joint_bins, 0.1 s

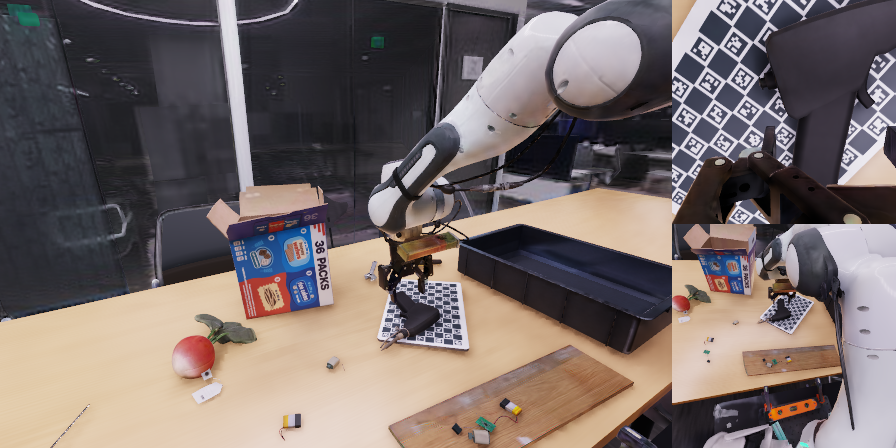R joints 8 41 -11 -96 4 132 4, 657 -31 55, -10 -7 -99, 14 99 -8, 80. Camera 106 480 506, 83 -46 -32, -49 -87 -2

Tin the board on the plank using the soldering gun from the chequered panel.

128 129 128 128 128 129 128 233
